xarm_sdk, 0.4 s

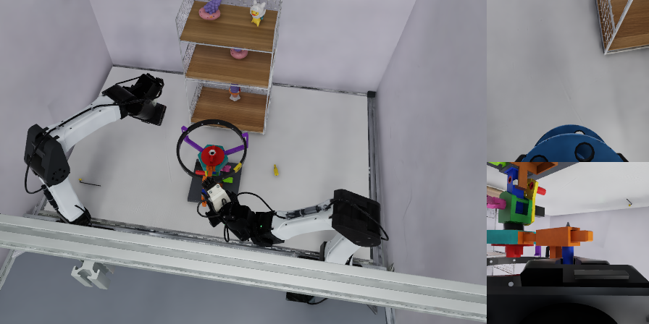R 120 -1 194, 64 73 -26, -76 65 -5, 13. L 382 228 207, 55 1 -83, -15 -98 -11, 51. Camera -390 -180 1202, 53 7 -84, 15 -99 1
right.set_servo_cartesian([119.5, -0.9, 193.8, -168.4, 74.5, -119.1])
right.set_gripper_position(112)
left.set_servo_cartesian([381.7, 227.7, 206.9, -172.6, -32.9, -12.8])
left.set_gripper_position(445)

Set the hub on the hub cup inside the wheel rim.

right.set_servo_cartesian([119.5, -0.9, 193.7, -168.3, 74.4, -119.0])
right.set_gripper_position(0)
left.set_servo_cartesian([361.1, 175.1, 268.5, -180.7, -39.5, -14.2])
left.set_gripper_position(91)
